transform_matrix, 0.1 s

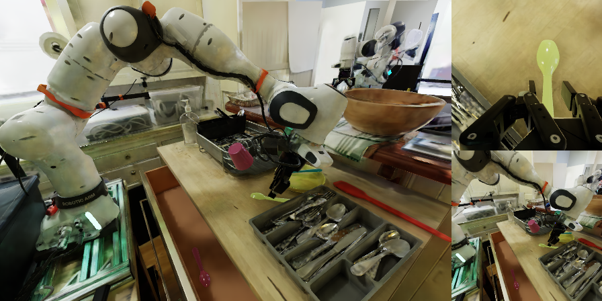R 541 -283 41, -28 26 -92, 72 70 -3, 36. Camera 184 -640 437, 42 79 -44, 87 -49 -6
matrix: -0.636 0.717 -0.285 0.541 0.669 0.697 0.259 -0.283 0.384 -0.026 -0.923 0.041; gripper: 0.036

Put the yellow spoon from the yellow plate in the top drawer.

matrix: -0.657 0.701 -0.279 0.549 0.645 0.713 0.274 -0.282 0.391 0.000 -0.921 0.039; gripper: 0.035
